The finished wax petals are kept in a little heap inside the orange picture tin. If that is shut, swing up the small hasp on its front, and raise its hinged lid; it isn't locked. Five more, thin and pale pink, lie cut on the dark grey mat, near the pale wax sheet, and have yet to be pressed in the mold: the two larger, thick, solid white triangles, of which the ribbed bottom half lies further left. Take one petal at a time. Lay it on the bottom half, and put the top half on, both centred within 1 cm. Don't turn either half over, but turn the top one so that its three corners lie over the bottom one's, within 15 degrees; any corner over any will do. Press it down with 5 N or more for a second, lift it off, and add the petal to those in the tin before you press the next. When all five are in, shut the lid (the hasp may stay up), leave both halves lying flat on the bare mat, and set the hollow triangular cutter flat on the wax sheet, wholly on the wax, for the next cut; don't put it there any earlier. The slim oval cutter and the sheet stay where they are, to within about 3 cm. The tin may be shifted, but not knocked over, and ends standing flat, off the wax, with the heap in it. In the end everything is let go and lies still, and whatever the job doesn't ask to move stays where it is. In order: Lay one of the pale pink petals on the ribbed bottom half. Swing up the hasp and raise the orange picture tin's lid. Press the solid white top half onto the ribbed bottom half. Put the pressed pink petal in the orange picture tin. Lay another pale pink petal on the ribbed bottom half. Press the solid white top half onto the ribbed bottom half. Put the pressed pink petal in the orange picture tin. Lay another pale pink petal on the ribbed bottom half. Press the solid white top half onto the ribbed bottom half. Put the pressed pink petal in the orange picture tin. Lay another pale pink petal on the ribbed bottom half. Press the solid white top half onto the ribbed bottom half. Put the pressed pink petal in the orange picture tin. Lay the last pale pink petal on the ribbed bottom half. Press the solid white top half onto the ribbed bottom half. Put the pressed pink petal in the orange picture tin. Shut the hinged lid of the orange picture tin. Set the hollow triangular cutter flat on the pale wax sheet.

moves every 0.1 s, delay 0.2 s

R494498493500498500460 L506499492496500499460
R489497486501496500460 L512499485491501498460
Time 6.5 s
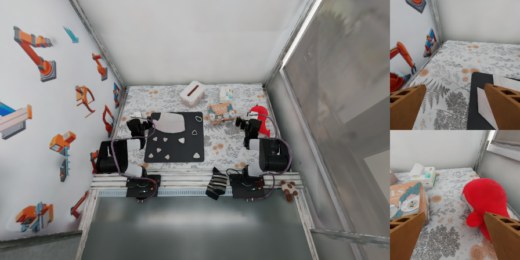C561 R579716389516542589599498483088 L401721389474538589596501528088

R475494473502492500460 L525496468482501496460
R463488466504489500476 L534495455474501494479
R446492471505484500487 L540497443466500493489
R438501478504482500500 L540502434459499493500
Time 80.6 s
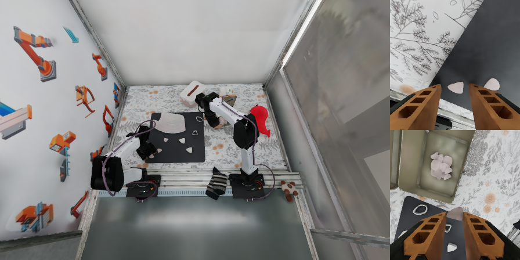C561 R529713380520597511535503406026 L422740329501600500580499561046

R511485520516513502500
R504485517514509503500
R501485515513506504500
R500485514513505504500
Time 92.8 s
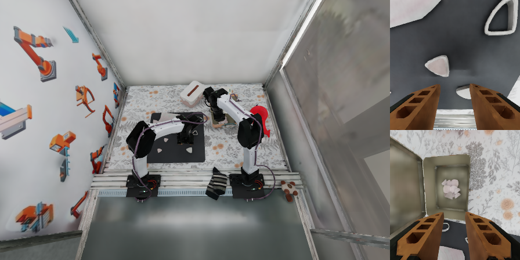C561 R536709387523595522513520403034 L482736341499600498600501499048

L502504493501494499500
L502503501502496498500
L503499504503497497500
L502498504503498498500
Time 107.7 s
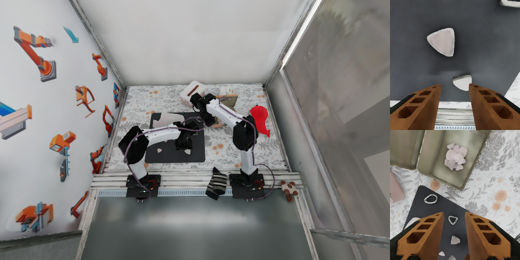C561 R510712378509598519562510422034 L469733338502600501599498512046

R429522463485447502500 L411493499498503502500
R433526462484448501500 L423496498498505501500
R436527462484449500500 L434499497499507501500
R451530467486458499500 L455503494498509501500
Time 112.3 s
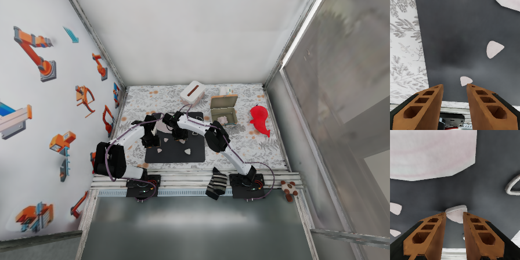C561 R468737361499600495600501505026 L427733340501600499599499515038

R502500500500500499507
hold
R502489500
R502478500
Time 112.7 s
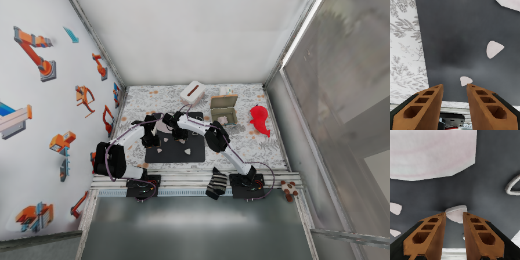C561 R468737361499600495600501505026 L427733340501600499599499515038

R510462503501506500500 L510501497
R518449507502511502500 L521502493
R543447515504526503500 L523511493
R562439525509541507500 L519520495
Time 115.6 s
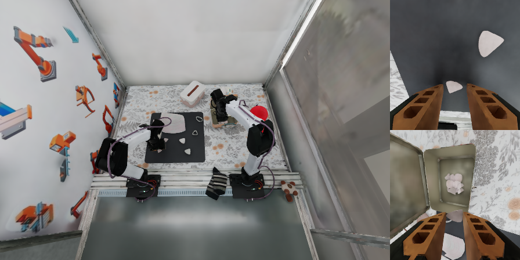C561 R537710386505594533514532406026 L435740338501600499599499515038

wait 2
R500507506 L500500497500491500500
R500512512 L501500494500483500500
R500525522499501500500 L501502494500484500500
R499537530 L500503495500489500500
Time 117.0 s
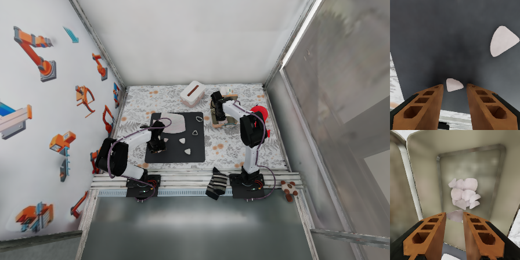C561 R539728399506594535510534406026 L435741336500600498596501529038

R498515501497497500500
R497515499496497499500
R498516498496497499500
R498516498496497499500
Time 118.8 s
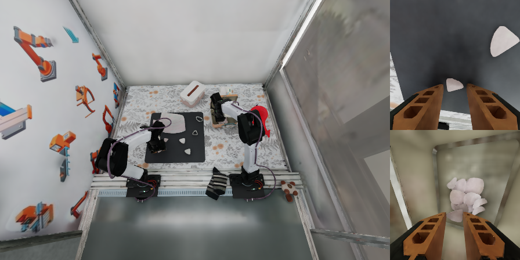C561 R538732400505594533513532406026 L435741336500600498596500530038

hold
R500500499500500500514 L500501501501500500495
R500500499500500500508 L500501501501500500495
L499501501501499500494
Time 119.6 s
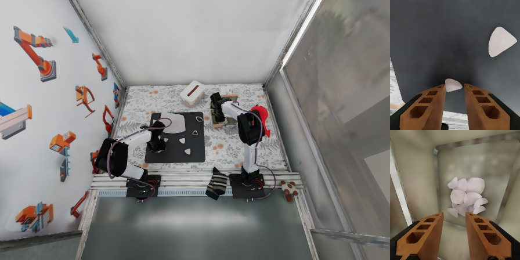C561 R538732400505594533513532406035 L436741336501600499596500529028

L499501499500500500494
L499501499500500500495
L498501500500499500495
L498501499500499500507
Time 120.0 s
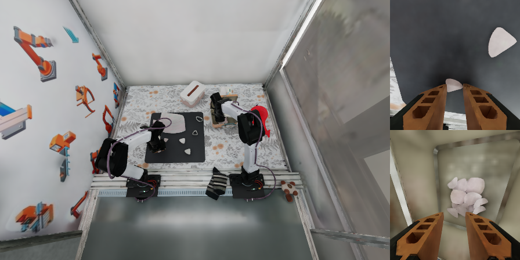C561 R538732400505594533513532406035 L436741336501600499596500529026

hold
L499491499
R501499499 L499480499
R500490495 L503464503500505500500
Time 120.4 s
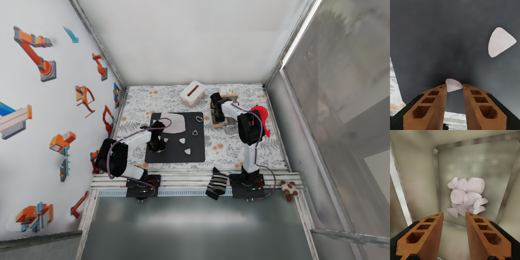C561 R538732400505594533513532406035 L436741337501600499595500530026

R499480492 L507450505500510500500
R498462483 L524455513499528500500
R498443478 L536468513498546502500
R497433473503500501500 L544483513496559503500
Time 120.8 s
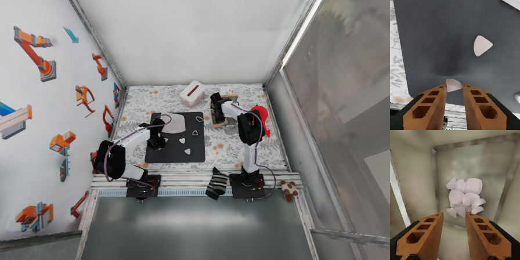C561 R539732398507595530513529405035 L439731341503600503597497523026

R498435470504501501500 L546490515496565504500
R501452472 L545489519497566503500
R503467477 L546487521498567502500
R504481486 L541491519498560502500
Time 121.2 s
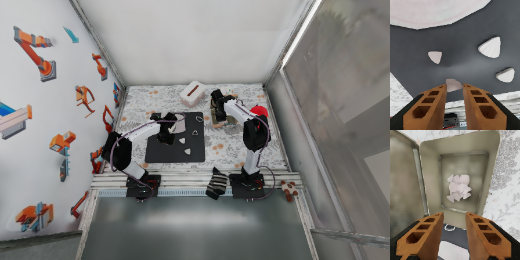C561 R537714391504594534514533407035 L453729346501600500594499465026

R504486492 L537496516498554502500
R503486496 L525500510498539503500
R502486498503502500500 L517502506497528503500
R501486499503502500500 L508499503498517502500
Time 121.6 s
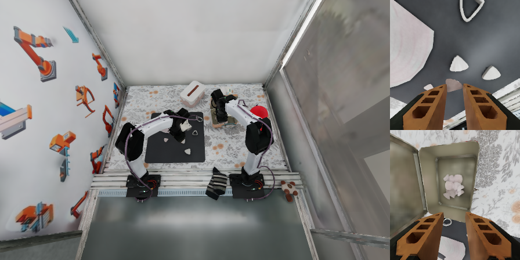C561 R538713388505595531514530405035 L466729353501600501562500421026

R501485499503502500500 L503496502498511502500
R501486500503501500500 L500494501498507501500
R500489501503501500500 L500494501498505501500
R501493502 L500494501498504501500
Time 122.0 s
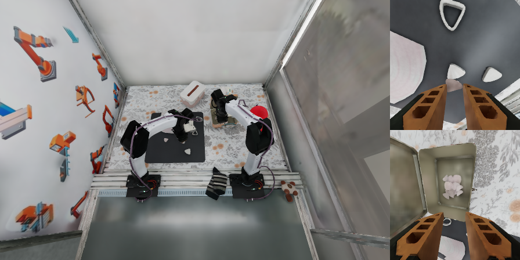C561 R538711387505595532512531406035 L467730354500600500555500416026

R500498501 L500494501499504501500
L500496500499503501500
L498498498498502501500
L498500498
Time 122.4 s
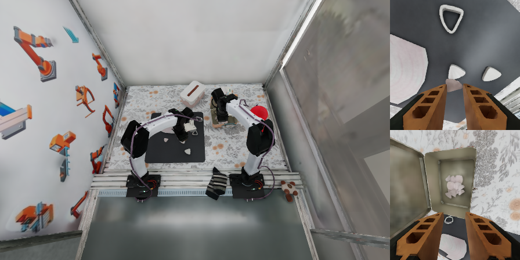C561 R538709387506594533512532406035 L467729355500600500553500415026

hold
hold
hold
hold
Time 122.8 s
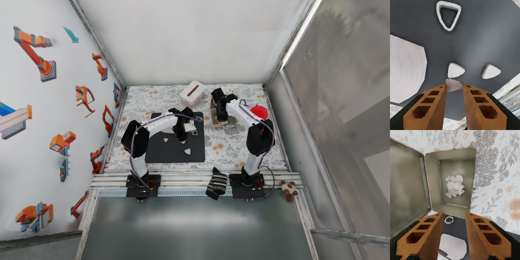C561 R538709387506594533512532406035 L467729354499600498551499414026

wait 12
L501509499501502500500
L501518498501504500500
L500522498501503500500
L499525497
L500522499
L501518500
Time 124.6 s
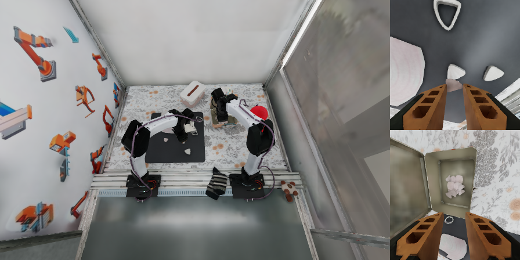C561 R538709387506594533512532406035 L467733354499600498551499414026

L501515499
L500513498
L499511498
L499509498
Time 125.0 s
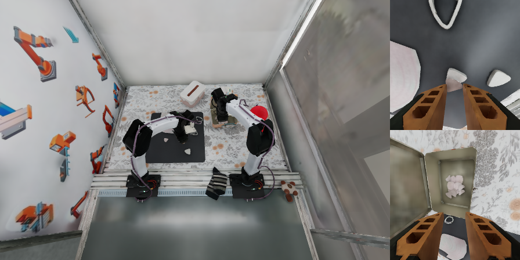C561 R538709387506594533512532406034 L467736354499600499551500414026

L499508497
L498508497
L498508496
L499507497
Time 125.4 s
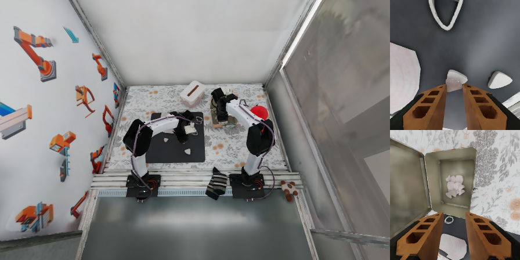C561 R538709387506594533512532406035 L467736354500600499550500414026

L500504498
hold
hold
hold
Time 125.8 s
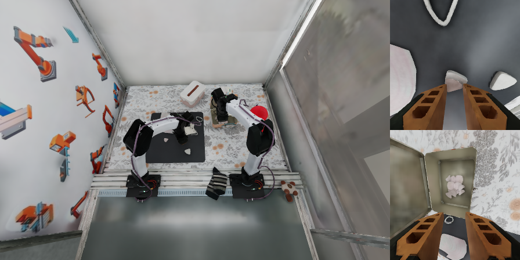C561 R538709387506594533512532406034 L467738354499600499549500413026

hold
L500499500499500500523
L500498500499500500523
L500488499499500500514
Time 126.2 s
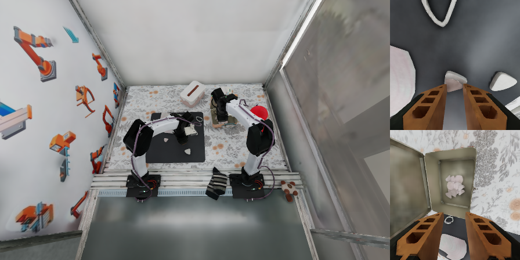C561 R538709387506594533512532406034 L467738354499600499549500413035

L500478499
L511474481500505501500
L523470464500510500500
L529477452500512500500
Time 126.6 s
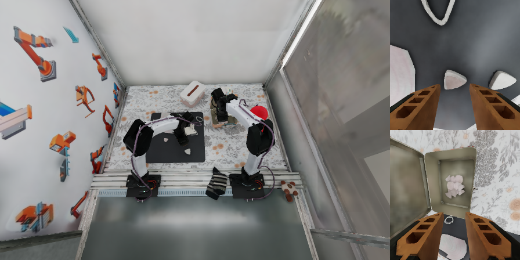C561 R538709387506594533512532406034 L469737351498600498545499411048

L527485451501510499500
L514498465500503500500
L505508477
L502507493501495499500
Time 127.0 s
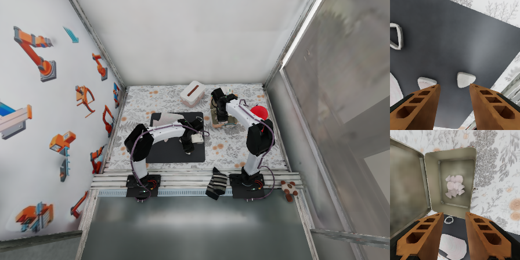C561 R538709387506594533512532406034 L477735337498600498530499405048

L503505501502495497500
L503502504502495497500
L503500503501496498500
L503497503501496498500
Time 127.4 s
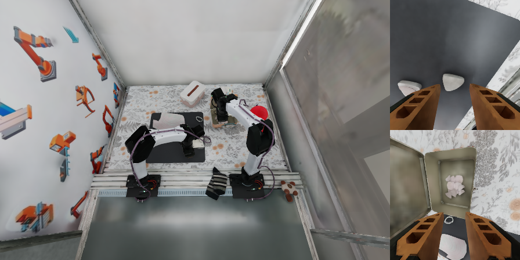C561 R538709387506594533512532406034 L477738335497600498531499405048

L502497503501496499500
L501497503501496499500
L501497503501496499500
L501497502501496499500
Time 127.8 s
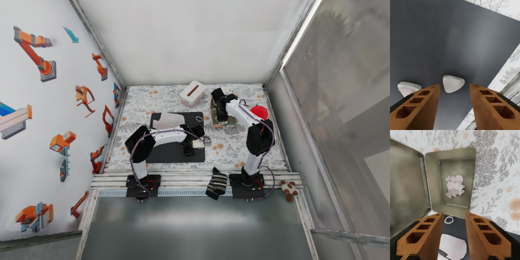C561 R538709387506594533512532406034 L478738335498600498531499405048

L501497502501497499500
L501497502
L501497502
L501497502
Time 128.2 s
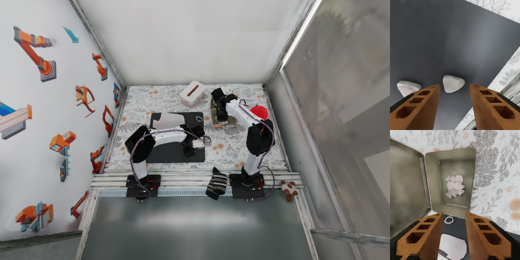C561 R538709387506594533512532406034 L478738335498600498534499406048

L501497501
L502497501
L501498501
L501498501
L501498501
L501498501
L501498501
L501498501
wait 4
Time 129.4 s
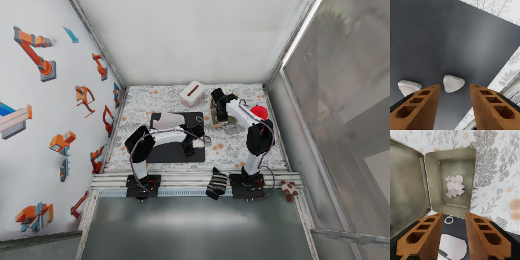C561 R538709387506594533512532406034 L478738335499600499535499406048

L501501502500499500500
L501503502500497500500
L501505502500497500500
L501507501
L501508501
L499510500
L498510499
L497510498
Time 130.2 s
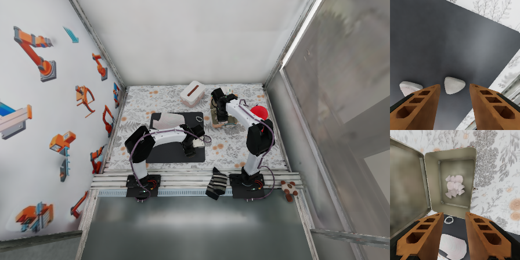C561 R538709387506594533512532406034 L479738336501600500536500407048

L496510498498499502500
L495510497498499503500
L495510497498499503500
L494510496498499503500
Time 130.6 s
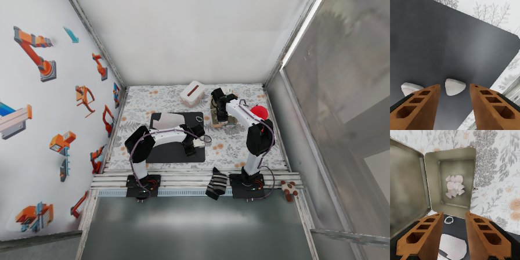C561 R538709387506594533512532406034 L480738336502600501536500407048

L495508497498500503500
L497504498
hold
hold
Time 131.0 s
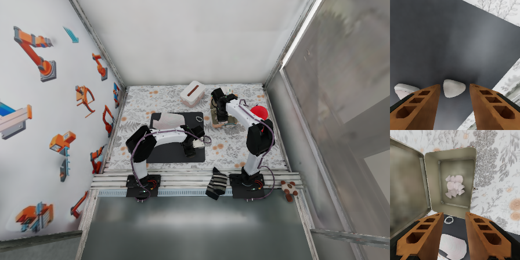C561 R538709387506594533512532406034 L479740335499600499536499407048

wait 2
L500499500500500500494
L500499500500500500494
L500499500500500500488
L500499500500500500488
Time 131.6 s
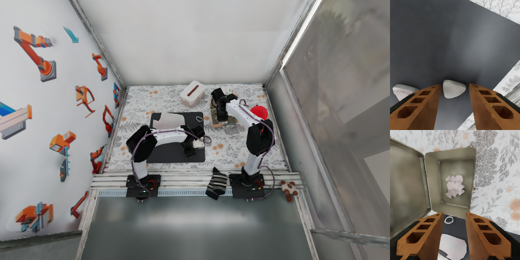C561 R538709387506594533512532406034 L478740335499600499536499407043

L500499500500500500488
L500499500500500500488
L500499500500500500494
L500499500500500500494
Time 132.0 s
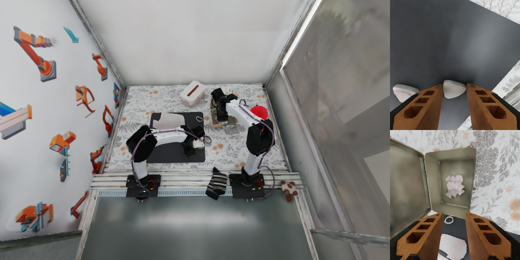C561 R538709387506594533512532406034 L478740335499600499537499407038

L500490500500500500494
L500481500500500500504
L498466503
L498453507
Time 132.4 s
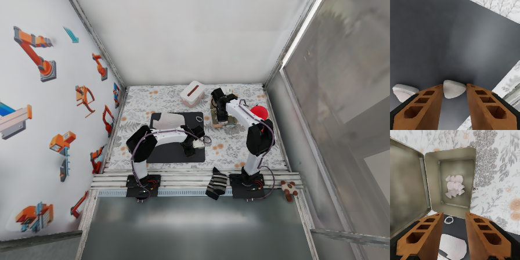C561 R538709387506594533512532406034 L478740335498600498536499407038

L488453525501502499500
L477459540501503499500
L470475544500505500500
L471487539499507501500
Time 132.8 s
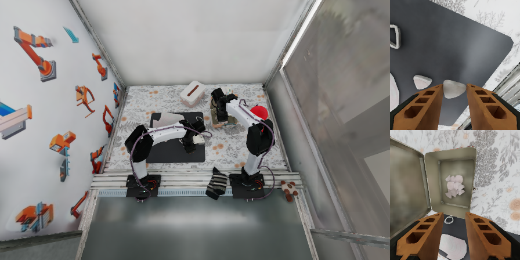C561 R538709387506594533512532406034 L477729343500600499539500408038

L481496524499509501500
L490502515499509501500
L496503506499508501500
L499500503499506500500
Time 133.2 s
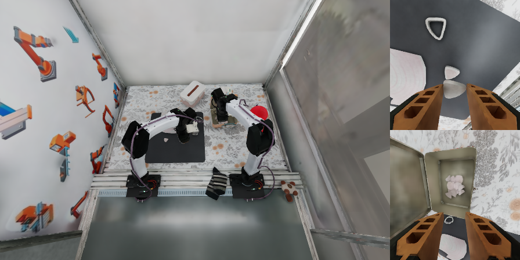C561 R538709387506594533512532406034 L469727354499600499538500407038

L501498503500505500500
L501498502500504500500
L501498502
L501497502
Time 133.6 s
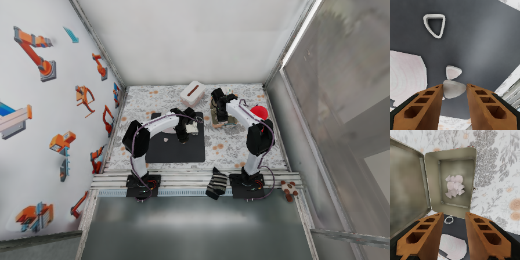C561 R538709387506594533512532406034 L469728354499600499535499406038

L501498502
hold
hold
hold
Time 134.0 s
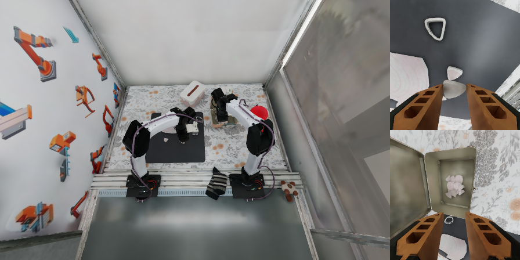C561 R538709387506594533512532406034 L469727355499600499533500405038

hold
hold
hold
hold
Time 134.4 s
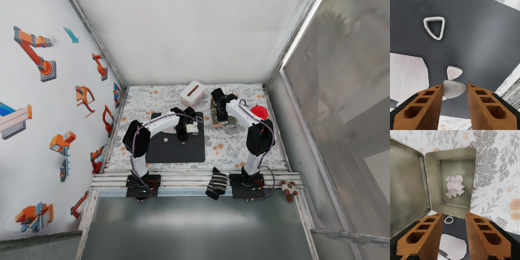C561 R538709387506594533512532406034 L469727355499600499532499405038

L499508500
L499518500500499500500
L499524500
L499528500
L500525501
L502520502
L503516502502499498500
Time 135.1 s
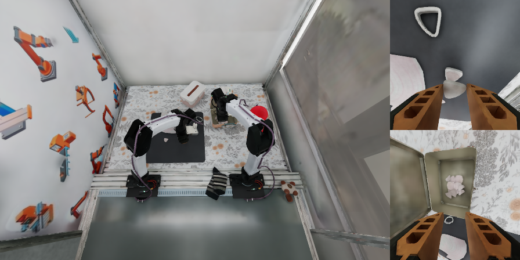C561 R538709387506594533512532406034 L468733354497600497533498406038

L502514502
L502512501
L501510500
L500509499
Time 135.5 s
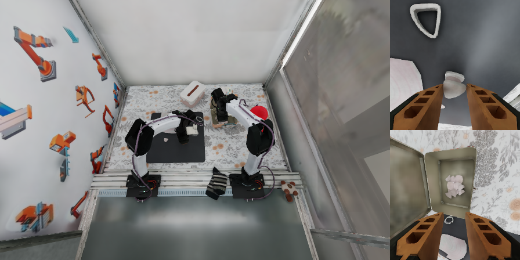C561 R538709387506594533512532406034 L469735355498600498533499406038

L500508499
L500508499
L500506499
L501503500
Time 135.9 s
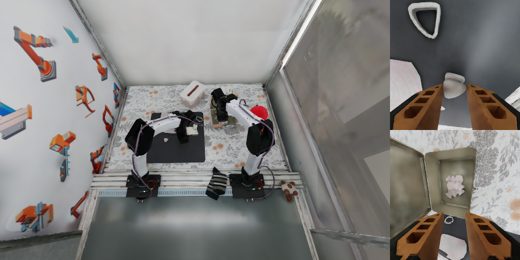C561 R538709387506594533512532406034 L468736354498600498533499406038

L501501501
hold
hold
hold
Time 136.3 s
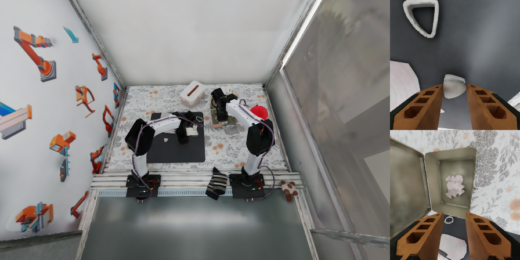C561 R538709387506594533512532406034 L468737355498600499533499406038

hold
L500502499
L500505499
L497512496498500501500
L495518494497500502500
L495517494497500503500
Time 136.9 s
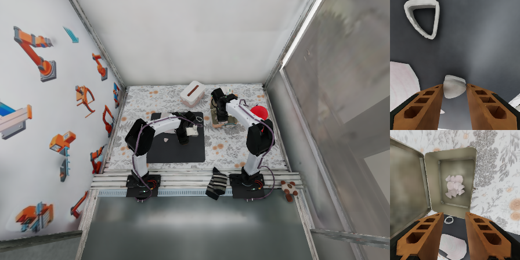C561 R538709387506594533512532406034 L469738355499600499533500406038

L494517493496500503500
L494517493496500503500
L494516493496500503500
L494516493496500503500
L494517493496500503500
L494517493496500503500
L494516493496500503500
L494516493496500503500
L494516493496500503500
L494516493496500503500
L494516493496500503500
L494516493496500503500
L494516493496500503500
L494516493496500503500
L494516493496500503500
L494516493496500503500
L494516493496500503500
L496506496498500502500
L499495498499500500500
L499485499
L500476500
L501468497
L502463495
L509470479
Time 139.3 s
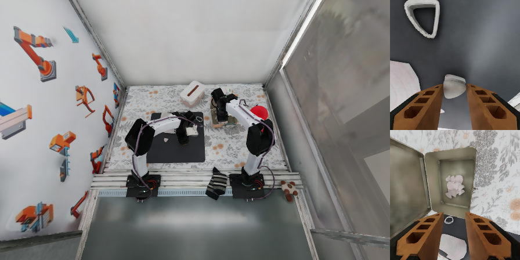C561 R538709387506594533512532406034 L469736355498600499533499406038

L516477463
L523486451
L523494444
L515505455
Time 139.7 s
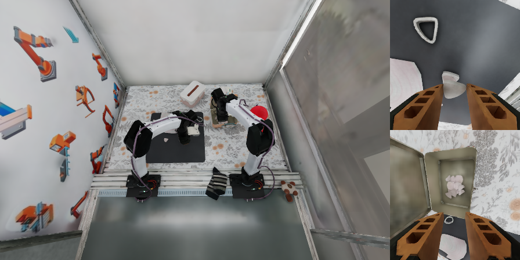C561 R538709387506594533512532406034 L474731349500600500532500405038

L511512469500496500500
L508514485502496498500
L508513495503497497500
L508510500503498497500
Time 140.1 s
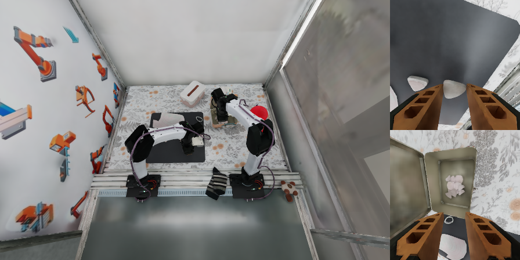C561 R538709387506594533512532406034 L476736336496600497533498405038

L508508500502499497500
L507506499
L504505497
L503503496
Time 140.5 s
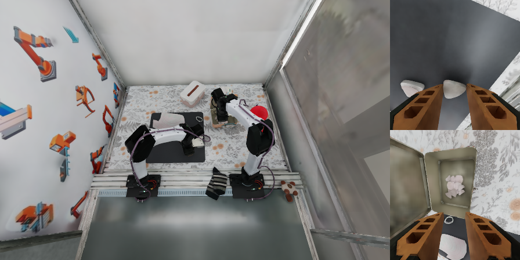C561 R538709387506594533512532406034 L477738337499600499534499406038

L502502496
L502502496
L502502496
L502502496
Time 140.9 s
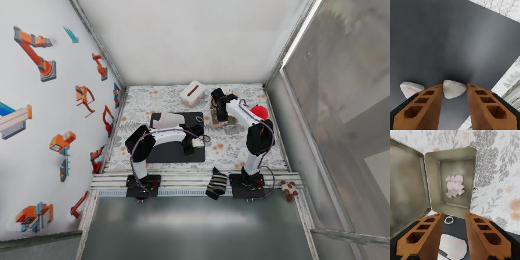C561 R538709387506594533512532406034 L478739337499600499534500406038

L501501497
hold
hold
hold
